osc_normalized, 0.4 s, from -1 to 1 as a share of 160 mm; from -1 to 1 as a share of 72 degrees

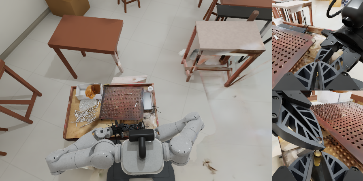R 245 90 59, 46 76 -46, 86 -51 0, 11. L 246 95 97, 35 -80 -49, -92 -40 0, 6. Camera -95 13 1379, 46 1 -89, -3 -100 -2

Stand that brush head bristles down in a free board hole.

[-0.004, -0.002, -0.004, 0.000, 0.000, 0.000, 1.00, 0.008, 0.000, 0.205, -0.002, -0.003, 0.003, 1.00]
